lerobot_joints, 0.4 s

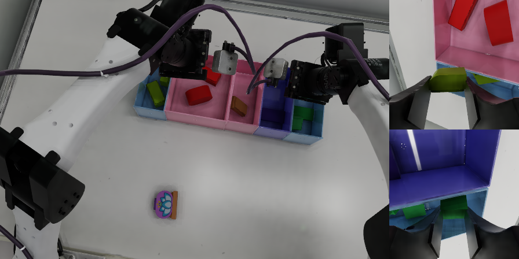R joints 11 131 109 -48 -9 -78, 512 -208 66, 30 23 -93, 95 -2 30, 31. L joints -23 131 124 -57 5 65, 505 107 132, 37 -25 -90, -93 -6 -36, 47. Camera 187 21 746, 25 4 -97, 17 -99 0
{"right_j1.pos": 11.0, "right_j2.pos": 130.7, "right_j3.pos": 109.4, "right_j4.pos": -48.3, "right_j5.pos": -9.4, "right_j6.pos": -77.7, "right_grip.pos": 35, "left_j1.pos": -23.4, "left_j2.pos": 131.4, "left_j3.pos": 124.4, "left_j4.pos": -56.9, "left_j5.pos": 4.5, "left_j6.pos": 65.2, "left_grip.pos": 53}

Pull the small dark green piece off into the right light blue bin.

{"right_j1.pos": 10.7, "right_j2.pos": 131.0, "right_j3.pos": 106.4, "right_j4.pos": -45.7, "right_j5.pos": -9.0, "right_j6.pos": -78.3, "right_grip.pos": 49, "left_j1.pos": -20.8, "left_j2.pos": 137.4, "left_j3.pos": 129.0, "left_j4.pos": -60.9, "left_j5.pos": -1.7, "left_j6.pos": 72.0, "left_grip.pos": 0}
